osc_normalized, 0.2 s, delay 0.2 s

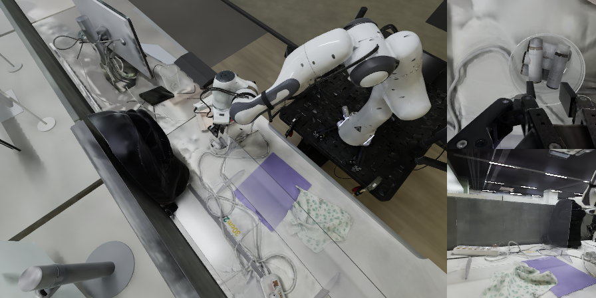R 553 -450 145, 13 1 -99, -99 -1 -13, 34. Camera 894 -30 1032, -30 -34 -89, -75 66 0

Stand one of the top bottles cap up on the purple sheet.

[0.011, -0.019, -0.166, 0.069, -0.020, 0.016, 0.22]
